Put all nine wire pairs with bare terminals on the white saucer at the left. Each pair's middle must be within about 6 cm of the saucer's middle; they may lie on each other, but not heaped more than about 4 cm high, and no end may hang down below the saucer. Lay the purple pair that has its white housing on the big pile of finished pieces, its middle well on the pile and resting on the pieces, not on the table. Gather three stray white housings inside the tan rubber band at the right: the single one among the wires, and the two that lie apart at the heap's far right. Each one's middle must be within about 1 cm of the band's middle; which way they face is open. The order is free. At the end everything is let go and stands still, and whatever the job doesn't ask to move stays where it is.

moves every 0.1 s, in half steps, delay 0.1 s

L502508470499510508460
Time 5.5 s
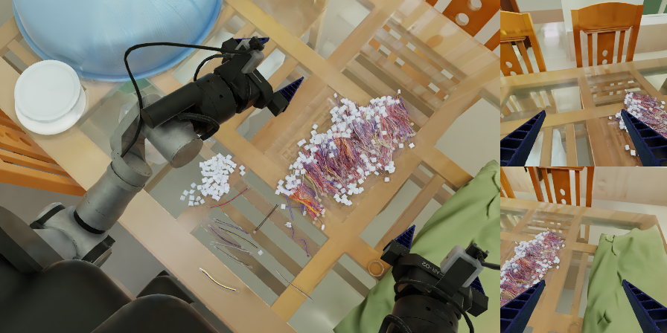C576 R586690265545555570585498447104e525689178 L521695352574527561563502422104e425690263

L502518442498518517460
L502516445500518516460
L502516442500518516460e450486530
L502520435501520520463e446484535
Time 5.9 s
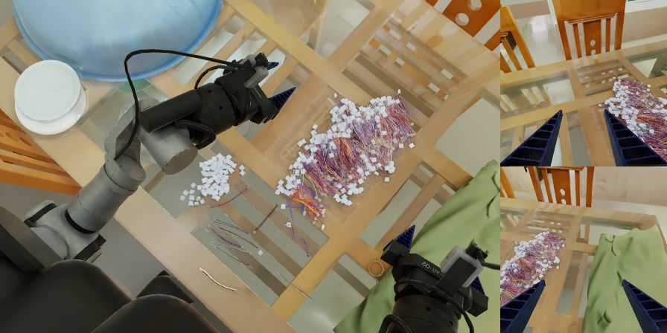C576 R586690265545555570585498447104e525689178 L521698343577535553554507416050e421689264

L502518442501518517479
L504516441500518516493
L502522435499522518500
L502516445500518516500
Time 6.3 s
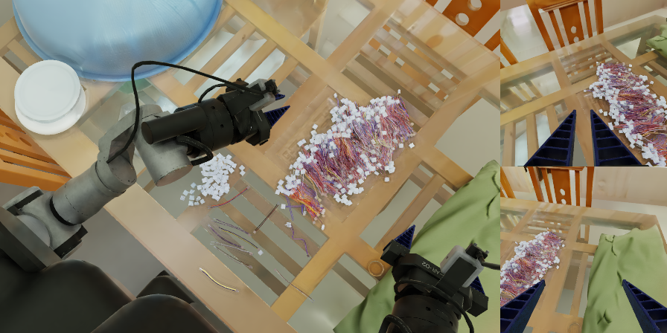C576 R586690265545555570585498447104e525689178 L522702330579545542541513410021e414687269

L502516445500518516500
L503518433499520518500
L504514443500518516500
L505514445501518514500
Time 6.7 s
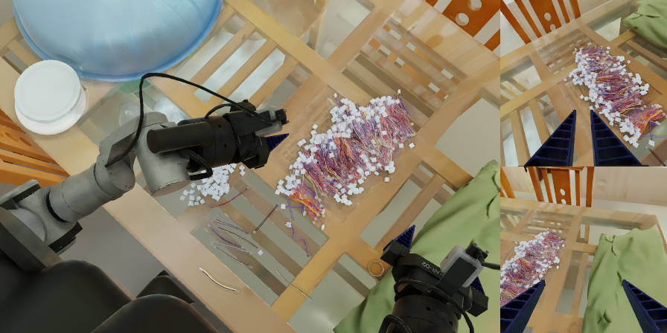C576 R586690265545555570585498447104e525689178 L522706318577555531527516405021e413686271

L503518436501520517500
L505514442500518516500
L505514445500518516500e510494523
L503518436501522517500
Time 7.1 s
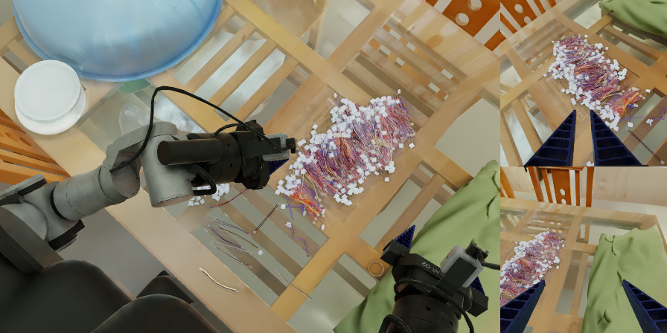C576 R586690265545555570585498447104e525689178 L522710307574564521512518402021e414685274

L504516443501520514500
L504516443500518516500
L503520436499520518500
L505514442498518514500
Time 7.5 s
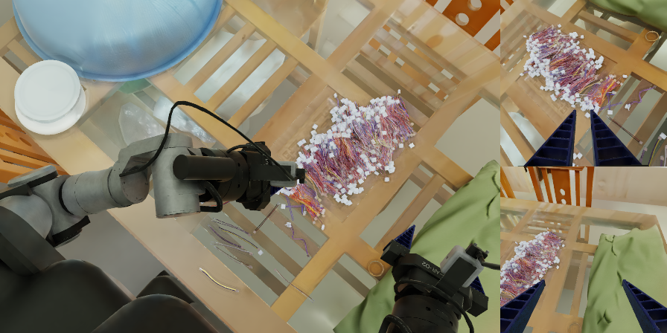C576 R586690265545555570585498447104e525689178 L522714295567573511496519402021e418685277

L505516442498518514500
L503522436499522518500
L505518442500520516500
L504520443500518516500
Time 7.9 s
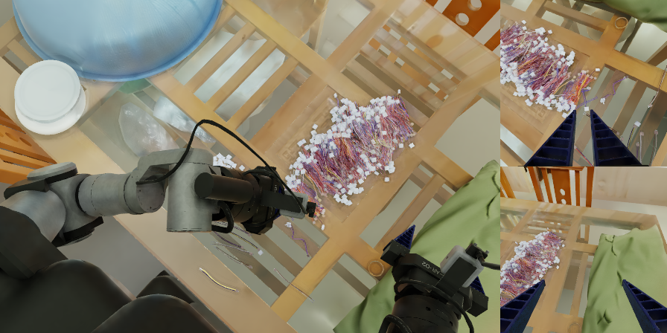C576 R586690265545555570585498447104e525689178 L523718282559581502481516403021e424685279

L502524435499520518500
L504520443500518516500
L503520446500518516500e539490520
L501526438499520518500e546484525
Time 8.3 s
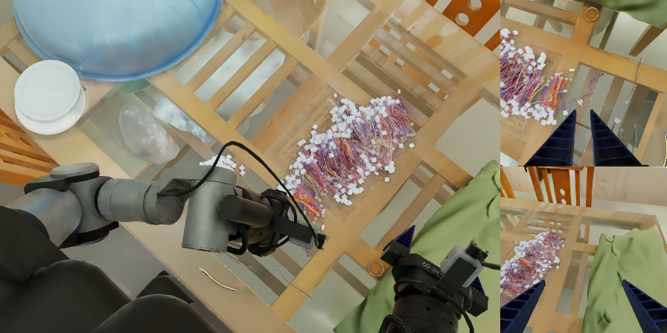C576 R586690265545555570585498447104e525689178 L523722270549587494467512406021e432685279

L502522448502518516500
L500524446500518516500
L501526443498520517500
L500526446500518516500e549478520
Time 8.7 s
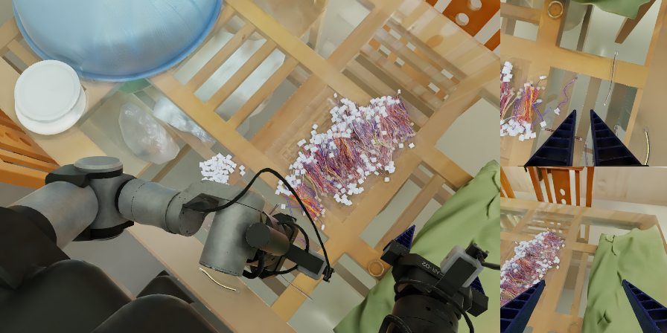C576 R586690265545555570585498447104e525689178 L523727258537592488453507412021e441683282

L500514472502510509500e533474535
L502516486502508506500
L501520479501508507500
L501520476501508507500e527484512
